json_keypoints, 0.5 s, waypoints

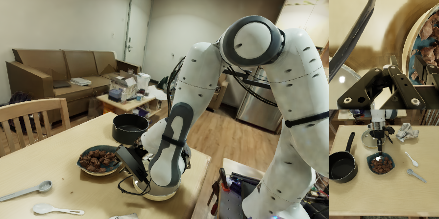R 565 41 30, 54 -1 -84, 84 -1 54, 32. Camera 287 525 572, 25 -88 -40, -92 -35 20
{"arm": {"points": [499.6, 41.8, 130.8, 542.7, 41.3, 15.8, 586.6, 40.7, 44.1]}}

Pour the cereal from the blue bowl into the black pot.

{"arm": {"points": [500.2, 42.2, 129.3, 543.9, 41.7, 14.5, 587.8, 41.1, 43.2]}}
